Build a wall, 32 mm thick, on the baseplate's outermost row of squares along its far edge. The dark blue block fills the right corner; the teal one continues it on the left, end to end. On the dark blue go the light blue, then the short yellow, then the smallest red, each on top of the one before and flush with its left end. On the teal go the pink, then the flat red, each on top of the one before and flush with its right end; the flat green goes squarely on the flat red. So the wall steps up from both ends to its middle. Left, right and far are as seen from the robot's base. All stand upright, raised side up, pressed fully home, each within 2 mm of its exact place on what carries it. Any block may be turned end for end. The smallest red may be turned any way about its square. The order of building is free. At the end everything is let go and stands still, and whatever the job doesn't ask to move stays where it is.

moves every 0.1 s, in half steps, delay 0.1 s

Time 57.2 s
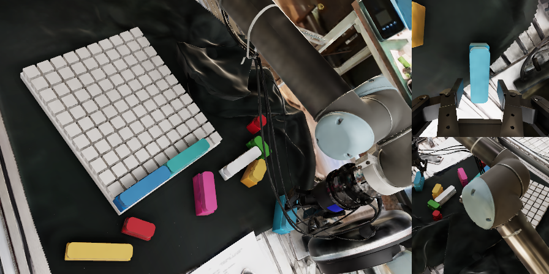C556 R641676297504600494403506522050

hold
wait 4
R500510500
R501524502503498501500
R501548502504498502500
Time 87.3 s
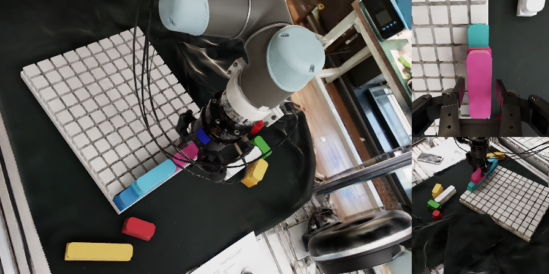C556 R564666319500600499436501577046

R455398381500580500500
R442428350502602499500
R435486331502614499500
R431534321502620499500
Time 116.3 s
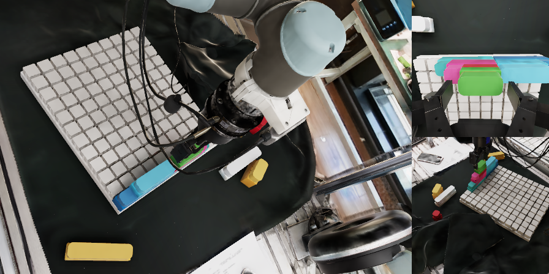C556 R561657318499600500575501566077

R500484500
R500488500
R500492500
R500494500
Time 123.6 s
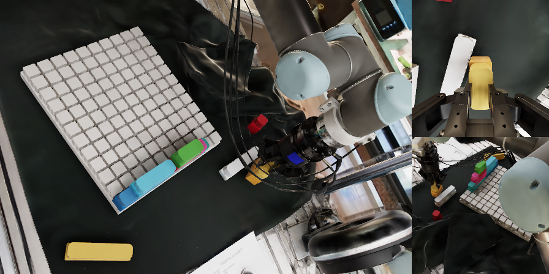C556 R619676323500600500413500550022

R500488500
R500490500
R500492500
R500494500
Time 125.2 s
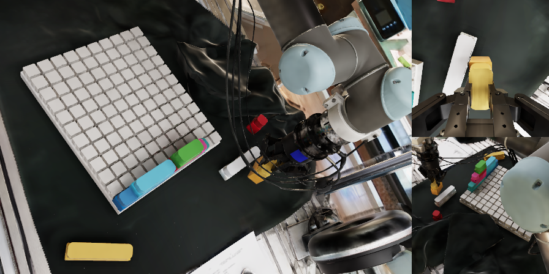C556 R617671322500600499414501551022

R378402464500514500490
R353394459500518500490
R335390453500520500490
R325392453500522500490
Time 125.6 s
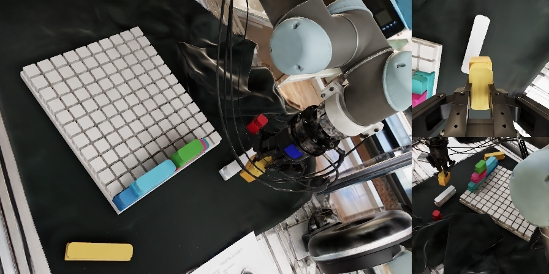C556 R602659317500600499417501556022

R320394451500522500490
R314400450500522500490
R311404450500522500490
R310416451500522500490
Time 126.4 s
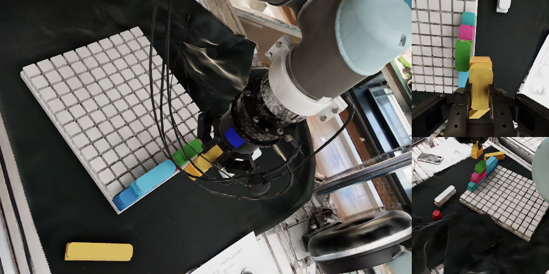C556 R558639305500600499429501570022

R412556492500514500490
R450580503500510500490
R476592511
R493580512
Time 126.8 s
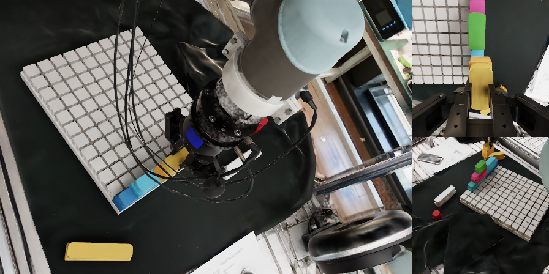C556 R548645304500600499433501574022

R502566511
R504546510
R504530507
R503518505
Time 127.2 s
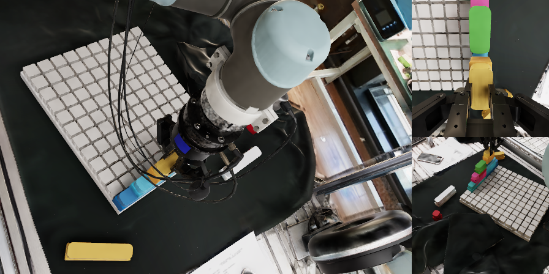C556 R548652306500600499434501575022

R502510503
R502506503
R503502501
R503500501
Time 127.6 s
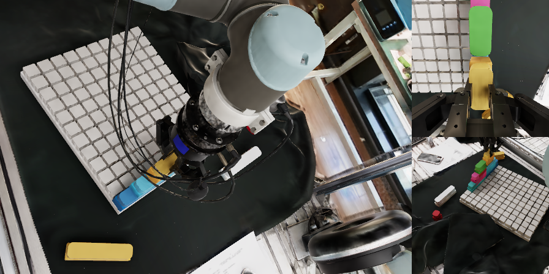C556 R548654306500600499434501575022

hold
hold
hold
hold
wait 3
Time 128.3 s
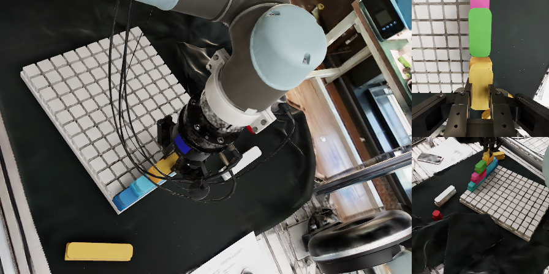C556 R548653306500600499434501575022

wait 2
R501504502
R503504505
R503506505
R503508505
R504510502
R502510503
R501512502
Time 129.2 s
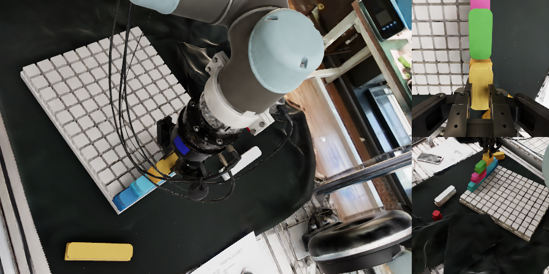C556 R549655306500600499434501575022

R501512502
R501510502
R500510500
R500506500
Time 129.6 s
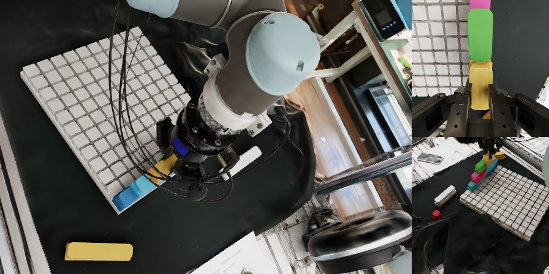C556 R549657307500600499434501575022

hold
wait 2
R500504500
R500508500
R500512500
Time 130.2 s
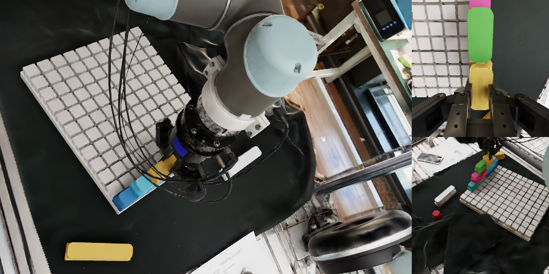C556 R549658307500600499434501575022

R500514500
R500514500
R500512500
R500510500
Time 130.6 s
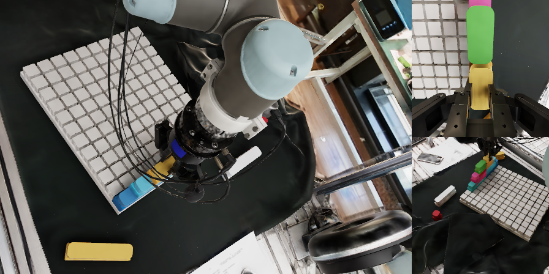C556 R549659307500600499434501575022

R500508500
R500506500
R500506500
R500506500
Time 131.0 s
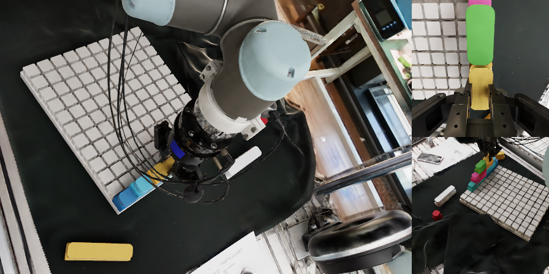C556 R549660307500600499434501575022

R500506500
R500506500
R500504500
R500504500
R500504500
R500504500
R500504500
R500504500
R500504500
R500504500
R500504500
R500504500
R500502500503498501527
R500498500503498501527
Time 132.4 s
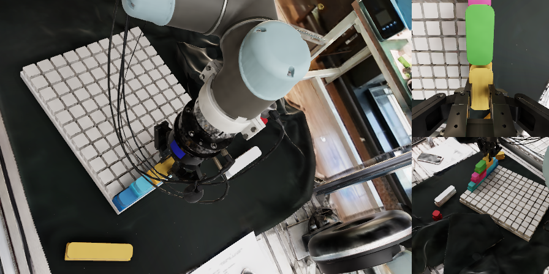C556 R549660306500600498434501575022

R500498500501498502527
R499498503500500500527
R501498502500500500518
hold
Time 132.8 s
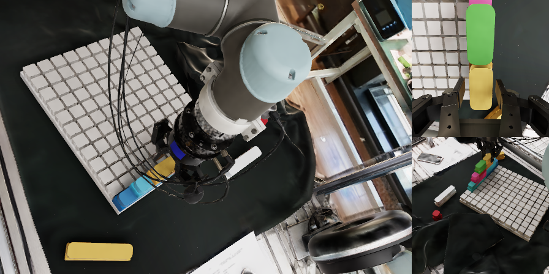C556 R549660306500600499433501575049

hold
hold
hold
R501486502500500500488
R501476502500500500488
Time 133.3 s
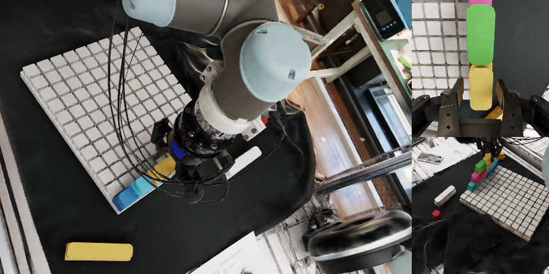C556 R549660307500600499433501575049

R514450510500508500488
R526426519500514500490
R563424543500534500500
R594426566500550500500
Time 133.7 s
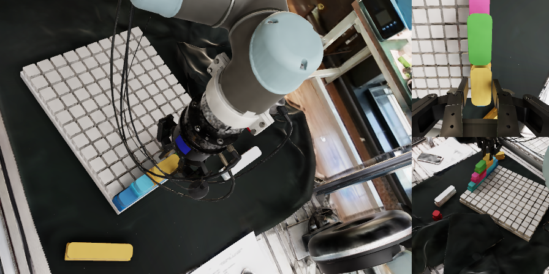C556 R551654308500600499437501577037

R625452589500566500500
R647476603500578500500
R659504612500584500500
R664528619500588500500
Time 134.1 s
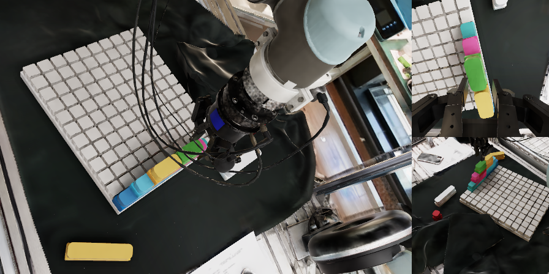C556 R566648319500600499461501592037

R666546619500590500500
R666558619500590500500
R666568619500588500500
R664574619500588500500
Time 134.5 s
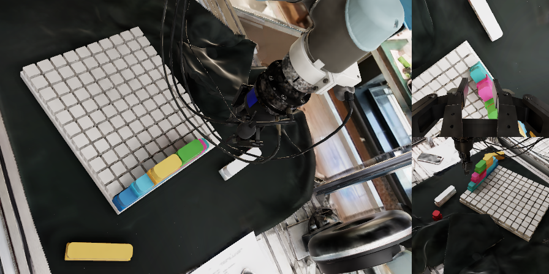C556 R587654333499600499497501600037

R660580616500586500500
R659586615500586500500
R646588606500580500500
R636588598500574500500
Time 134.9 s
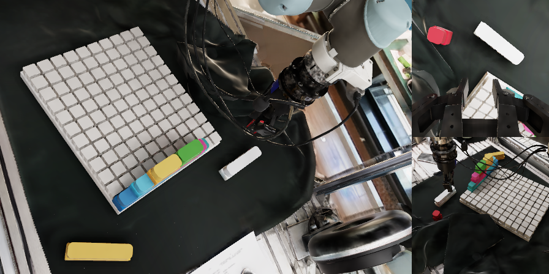C556 R606663347499600499533501594037

R615580583500562500500
R597574571500552500500
R571560552500538500500
R550548537500526500500
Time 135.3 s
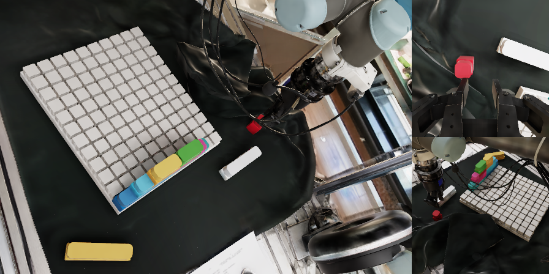C556 R620672357499600499556501583037

R531534523501516502500
R518522513501510502500
R509516506
R504510502
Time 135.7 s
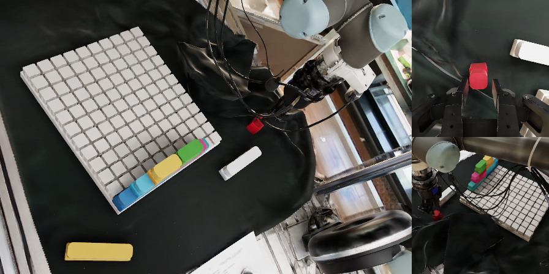C556 R623675360499600499561501579037

R502506499
R502504499
R501504497
hold
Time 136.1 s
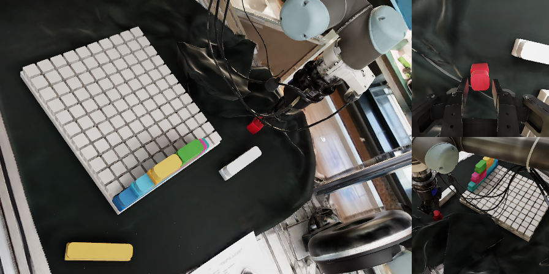C556 R624676360499600500562501579037

hold
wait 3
R498506501
R499512503500498500500
R499526503
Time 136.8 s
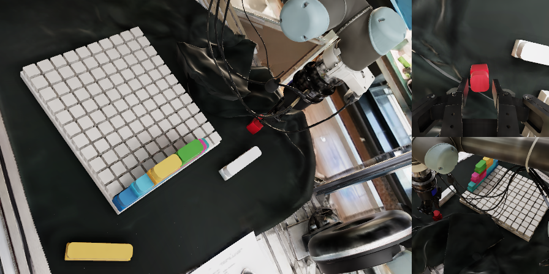C556 R624676360499600499562501579037

R498540504
R499540503
R499536503
R499526503
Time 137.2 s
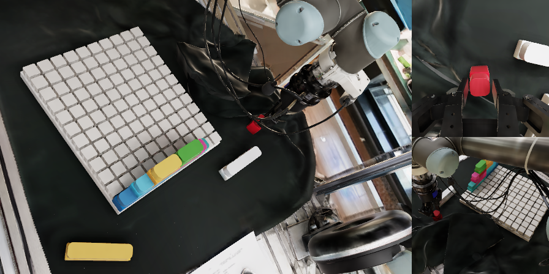C556 R624681360499600499561501579037

R499518503
R499510503
R499506503
R499504503
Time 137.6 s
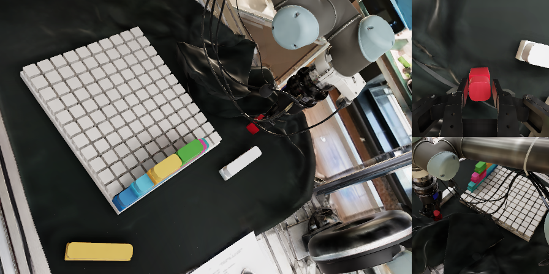C556 R624682360499600499561501579037

hold
hold
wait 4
R500500500500500500462
R499498498500500500462
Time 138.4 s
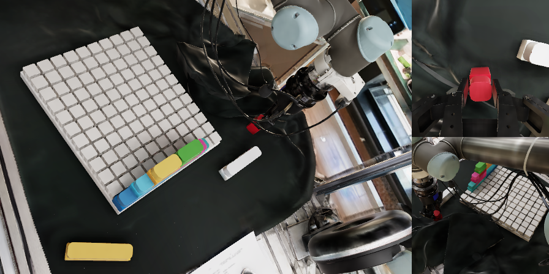C556 R624682360499600500561501579037

R499498498500500500462
hold
R500498500500500500475
R500498500500502500475
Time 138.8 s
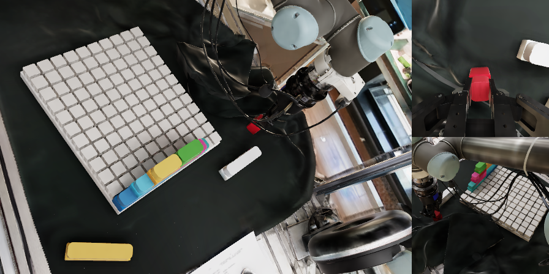C556 R624682360499600500561501579025

R500490500500502500475
R500480500
R502462499
R502446499
R501446497
R500452500
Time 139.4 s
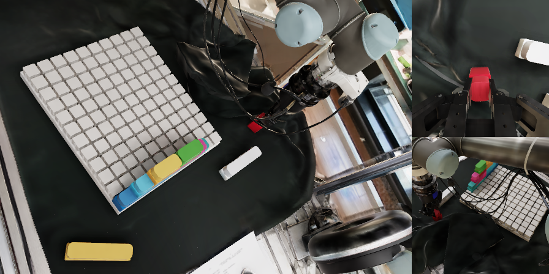C556 R624678360498600500562501579025

R500464500
R500474500
R500484500
R502488499
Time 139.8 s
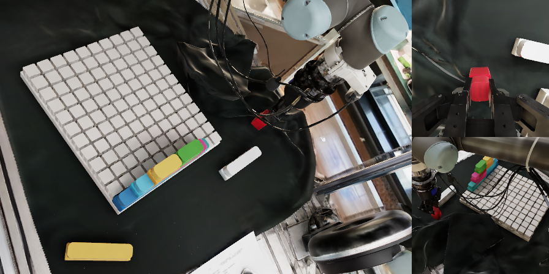C556 R624675360498600500562501579025

R502492499
R502494499
R500496500
hold
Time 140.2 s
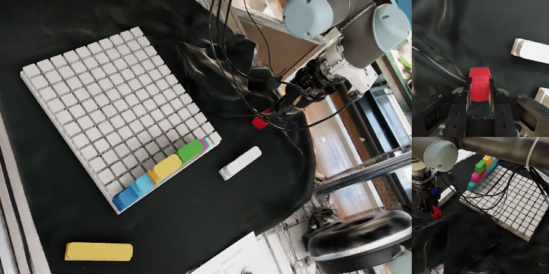C556 R624674360499600500562501579025

hold
hold
hold
hold
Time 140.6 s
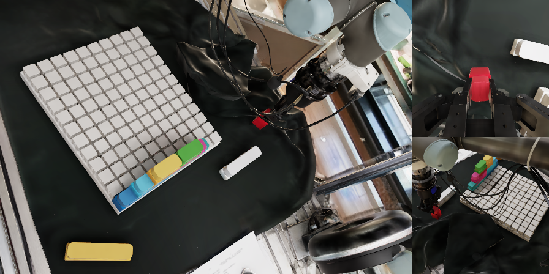C556 R624674360499600500562501579025

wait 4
R497488495502498499490
R493478493502494499490
R472452478502482499490
R450430463499470498490
R416410440499452498490
R388398422499438498490
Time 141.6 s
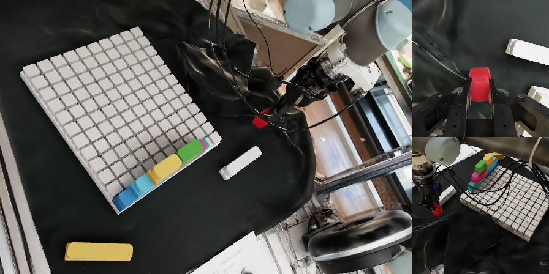C556 R620668357499600500555501584025

R366394405500426500490
R351394396500418500490
R342398390500412500490
R335404387500408500490
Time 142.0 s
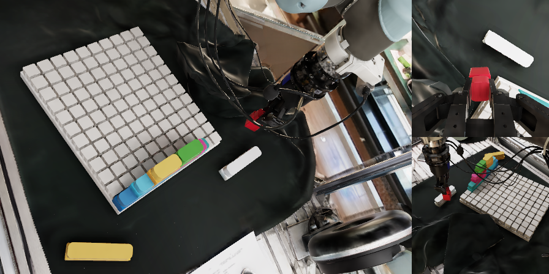C556 R603656346499600500526500596025

R330410383500406500490
R328416382500404500490
R324424380500402500490
R323434378500402500490
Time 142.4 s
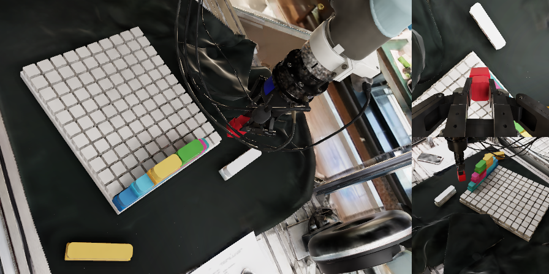C556 R583645331500600499487501599025

R330452383500406500490
R336468389500410500490
R360492404500424500490
R383514421500436500490
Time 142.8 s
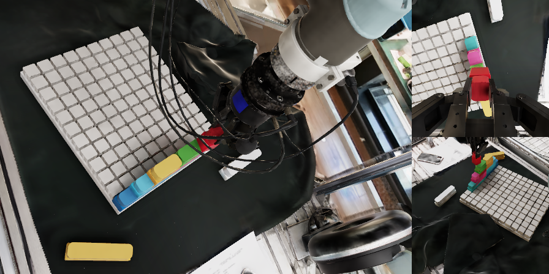C556 R563639317500600499450501587025

R418526443500456500490
R446532463500470500490
R470526479500484500490
R484522489500490500490
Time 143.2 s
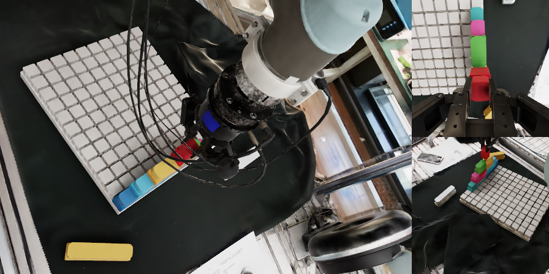C556 R554642310500600499435501576025

R491516494
R495510496
R499506498
R499504498
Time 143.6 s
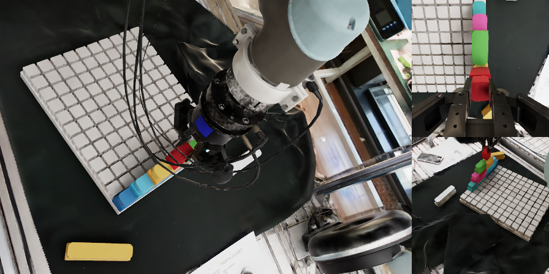C556 R553643310500600499434501575025

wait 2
R500504500
R500506500
R500508500
R500508500
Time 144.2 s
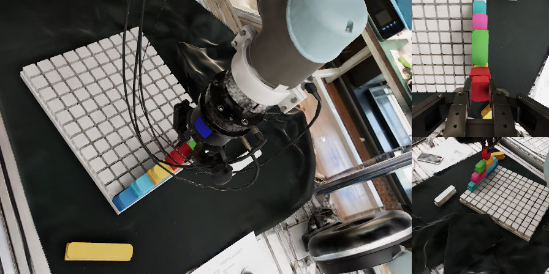C556 R553644310500600499433501575025

R500512500
R500514500
R500514500
R500514500
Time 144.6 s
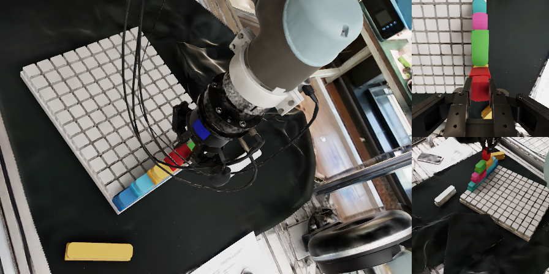C556 R553646310500600499433501575025

R500512500
R498510501
R498506501
hold
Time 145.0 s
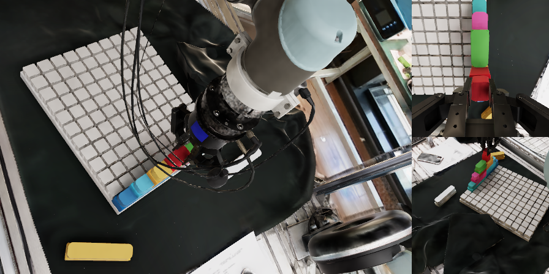C556 R553647310500600499433501575025

hold
hold
R500502500
R500508500
R500512500
